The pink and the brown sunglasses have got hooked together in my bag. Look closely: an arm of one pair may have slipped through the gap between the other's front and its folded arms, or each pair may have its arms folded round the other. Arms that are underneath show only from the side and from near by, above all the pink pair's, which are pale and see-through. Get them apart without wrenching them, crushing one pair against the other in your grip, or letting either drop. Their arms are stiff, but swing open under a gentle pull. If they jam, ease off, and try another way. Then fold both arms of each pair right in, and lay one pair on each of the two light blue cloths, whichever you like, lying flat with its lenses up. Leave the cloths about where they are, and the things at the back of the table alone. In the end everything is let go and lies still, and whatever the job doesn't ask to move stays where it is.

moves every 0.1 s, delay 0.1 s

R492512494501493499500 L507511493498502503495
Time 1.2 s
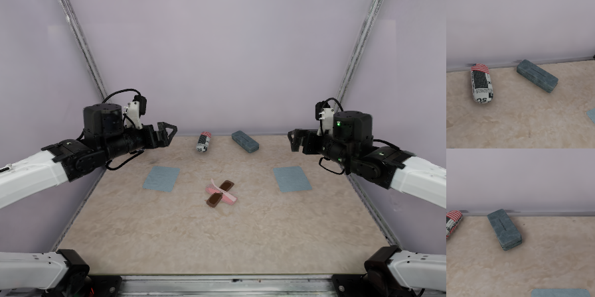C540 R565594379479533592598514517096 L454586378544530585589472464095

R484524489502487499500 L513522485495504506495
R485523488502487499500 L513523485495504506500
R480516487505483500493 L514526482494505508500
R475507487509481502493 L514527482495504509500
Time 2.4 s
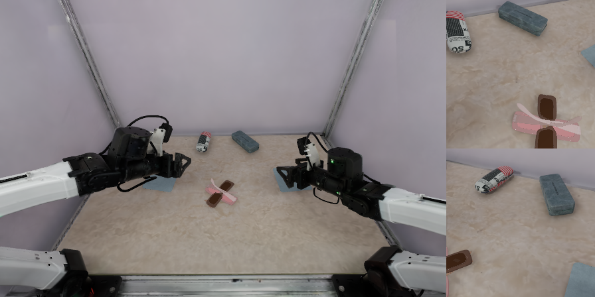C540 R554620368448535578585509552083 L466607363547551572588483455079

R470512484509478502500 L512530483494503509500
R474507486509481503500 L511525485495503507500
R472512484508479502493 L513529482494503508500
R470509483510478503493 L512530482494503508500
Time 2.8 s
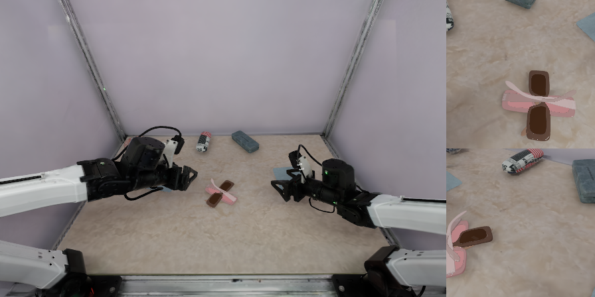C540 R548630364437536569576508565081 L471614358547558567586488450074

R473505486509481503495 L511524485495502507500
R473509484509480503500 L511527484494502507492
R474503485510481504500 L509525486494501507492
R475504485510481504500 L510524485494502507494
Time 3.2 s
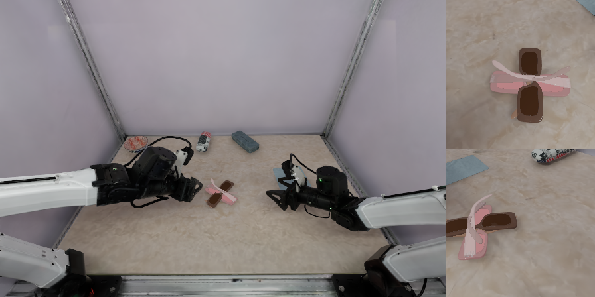C540 R543637360427535559565507576075 L475622353545565561584492447069

R480500487508485503500 L506518489496501505500
R482495489509486504493 L505513492497500504495
R483493491509487504493 L505509494498500502500
R484498490507488503495 L506510493497500503500
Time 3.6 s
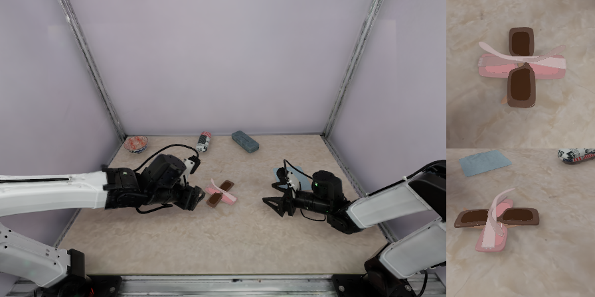C540 R539642357420533551555505583071 L478628349543570557583494445063

R486501490505489503500 L505510493497500503500
R487498490505490503500 L504508494498500503500
R487498491505491503500 L505505496
R488498491505491502500 L505504496499499501500
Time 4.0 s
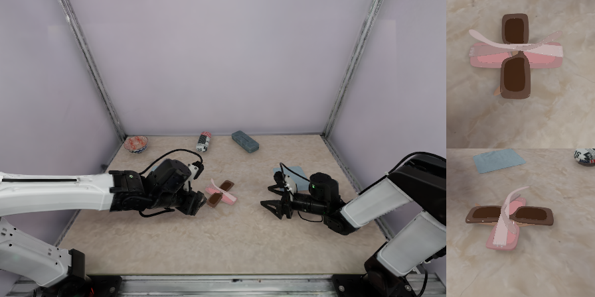C540 R536644356417532545549504587069 L479632347542573554582495443062

R488499491505491502500 L505504496498499501500
R490498492505492502500 L505503497
R491496494504494502500 L503500499
R492493495504495503500 L503498500
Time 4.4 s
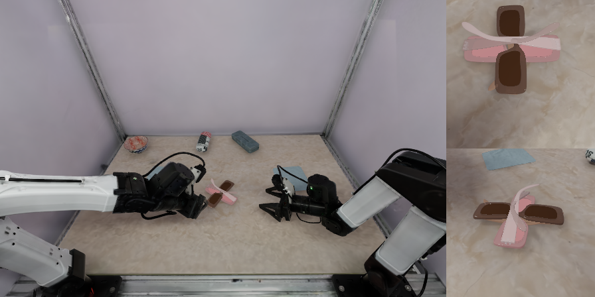C540 R535646355415532542545503589069 L480634345541574553582496443062

R493492495504496503500 L502496501
R494493496503496502500 L502496501
R494495495502496502500 L502496501
R495496496502497501500 L502496501
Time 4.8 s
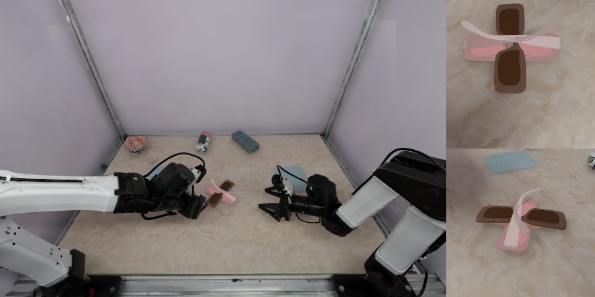C540 R534645354414530541543502590069 L480634345541575553582496443062

R497496498502498501500 L502496501
R498498499 L503496501
L503495501
L503495502
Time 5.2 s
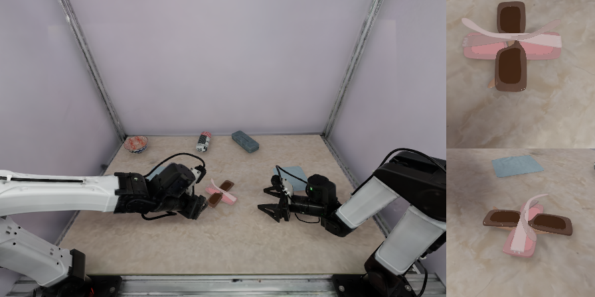C540 R533644353413528540541500591069 L480634345540575553583496444062

L502497501
hold
hold
hold
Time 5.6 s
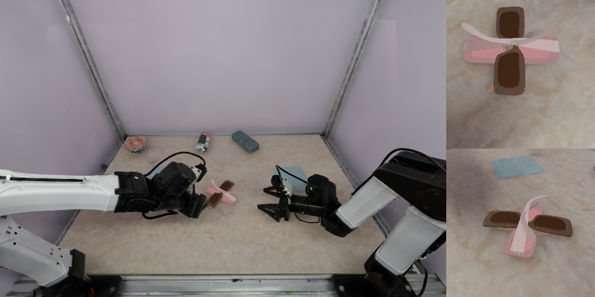C540 R533644353413528540541500591069 L481633345540574553583495444062

L503512508500501501500
L506525516
L509534522
L509530520
L508526518501503498500
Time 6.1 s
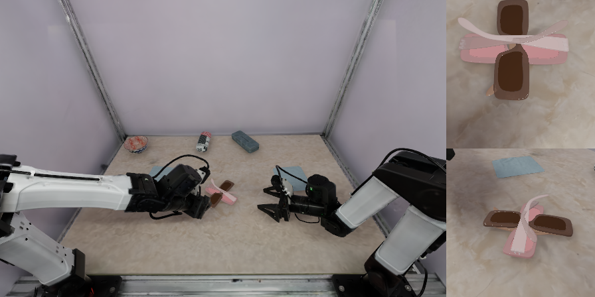C540 R533644353413528540541500591069 L482640349538576553584497445062

L507522514501504498500
L505522512501504499500
L502522510500503500500
L501519507500503500500
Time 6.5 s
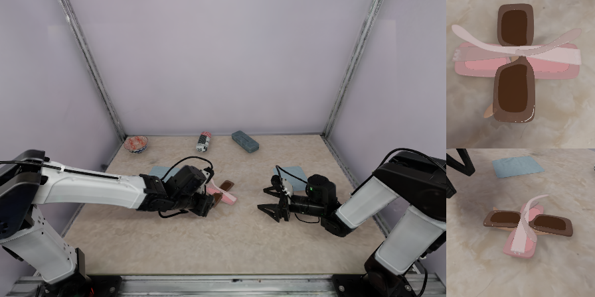C540 R533644353413528540541500591069 L485646354538575554584497445062

L500517506500503500500
L499515505500503500500
L499515505500503500500
L498515504
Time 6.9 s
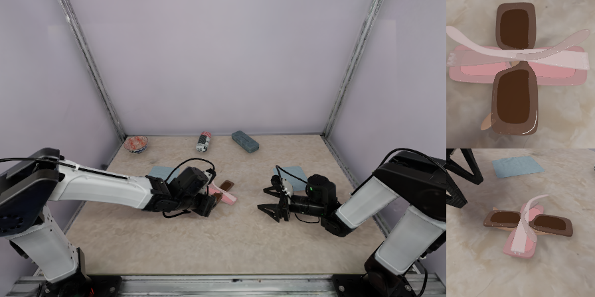C540 R533644353413528540541500591069 L486649356538575554583497445062

L498515504
L497513503
L496510501
L496508500
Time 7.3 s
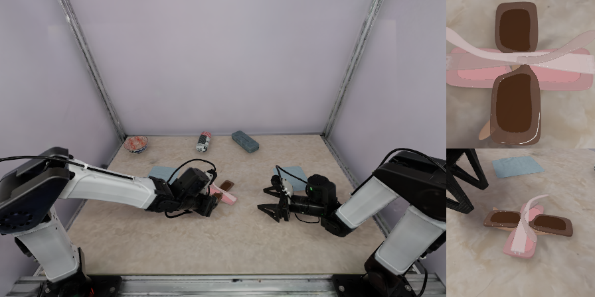C540 R533644353413528540541500591069 L487651358539575554583497445062

L496507499
L495508499
L495508499
L495508499
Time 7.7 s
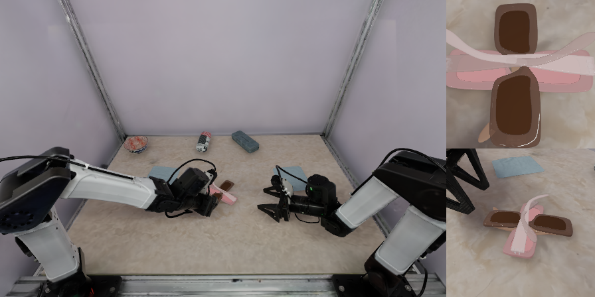C540 R533644353413528540541500591069 L487652358539575554583497444062

L497505498
L499502499
hold
hold
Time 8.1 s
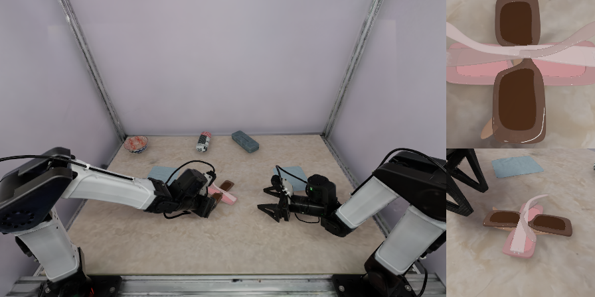C540 R533644353413528540542500591069 L486653358540575553582497443062

hold
hold
L504508506
L508515511
L511519514
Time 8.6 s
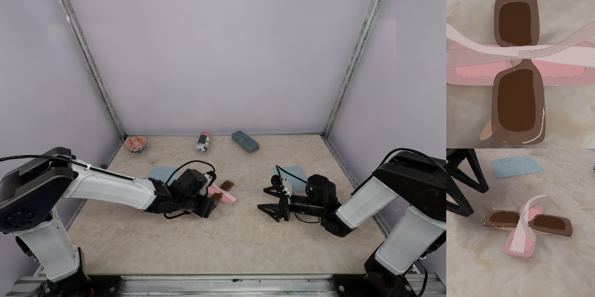C540 R533644353413528540542500591069 L486655358540575552582497443062

L512511513
L516499514503501496500
L520490516504501494500
L520491517504500494500
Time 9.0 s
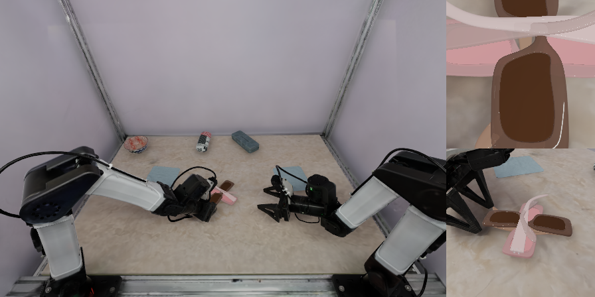C540 R533644353413528540542500591069 L486663360537578551582498443062

L518494515503500496500
L516495513502500497500
L515494512502500497500
L515494512502500496500
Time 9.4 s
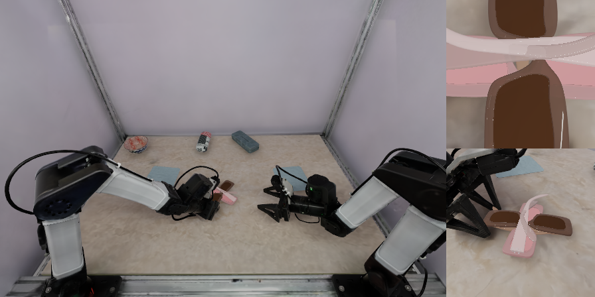C540 R533644353413528540542500591069 L488665362537578551582498443062

L514494512503500496500
L512493510503500497500
L510493508502500497500
L508493506501500498493
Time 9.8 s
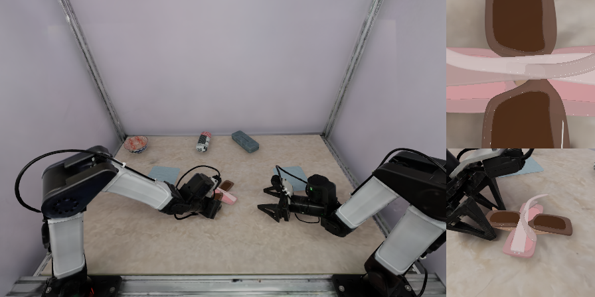C540 R533644353413528540542500591069 L490665364539576552582497443062

L508493506501500498493
L508493505501500498486
L509493505501500498486
L508493504501500498486
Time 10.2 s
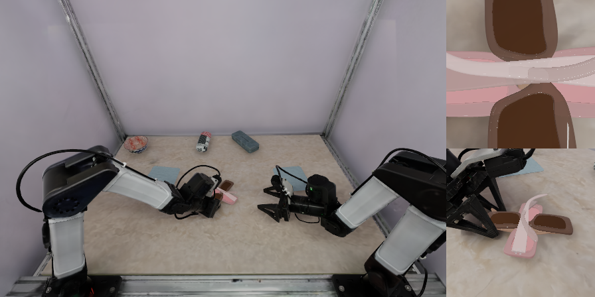C540 R533644353413528540542500591069 L490665364539576552582497443052

L506493503501500499486
L503495502501500499493
L501497500500500500493
L500498499500500500493
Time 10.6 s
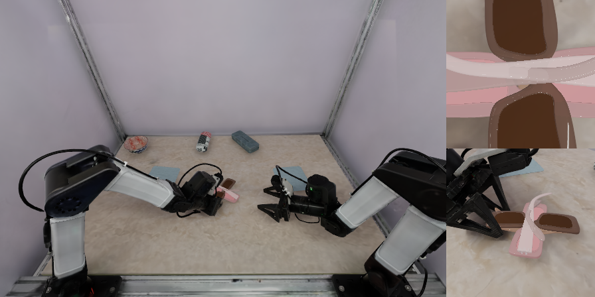C540 R533644353413528540542500591069 L492664365540575553582497443051

hold
L500498500
L501497500
L501497500
L501498500
L501497500
L500498500
L501498500
L500498500
L500498500
L500498501
L500498500
L500498500
L500498500
L500498500
L500498500
hold
L500498500500500500514
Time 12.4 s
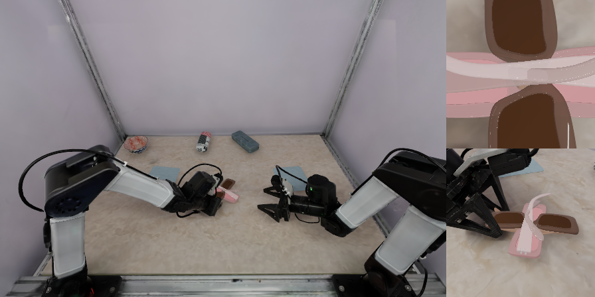C540 R533644353413528540542500591069 L491664365539576552582497443051

L500499500500500500508
L500501500500500500506
L500502500
L499503500
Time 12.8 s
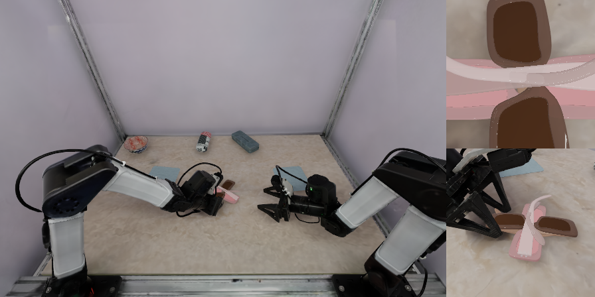C540 R533644353413528540542500591069 L492663365540575553582496443060

L500503500
L500503500
L502501501500499501500
L503500503500497501500
L504500503
L503500505499496501500
L502503504498495502500
